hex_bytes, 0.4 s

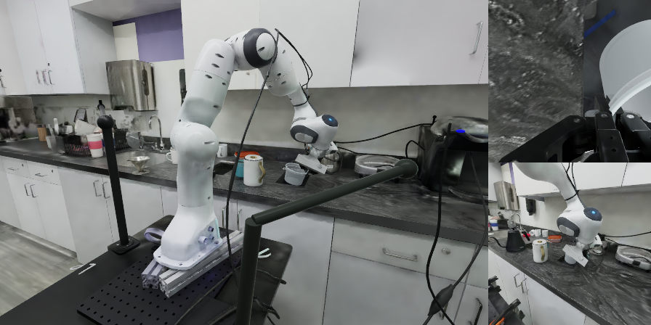R 312 347 1074, -5 82 56, -84 -34 42, 5. Camera 389, 0 26 97, 100 0 0

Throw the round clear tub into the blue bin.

8058037F97FE8007F4F47
